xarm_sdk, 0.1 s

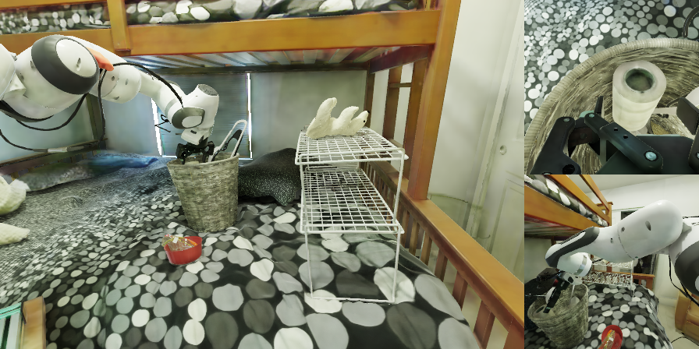R 639 560 224, 1 55 -84, 100 -7 -4, 83. Camera 219 -481 510, 57 77 -30, 80 -60 -1
arm.set_servo_cartesian([639.4, 559.6, 224.0, -177.4, -33.3, 84.4])
arm.set_gripper_position(800)

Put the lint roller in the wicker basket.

arm.set_servo_cartesian([630.5, 533.4, 265.5, -176.8, -32.3, 84.6])
arm.set_gripper_position(802)
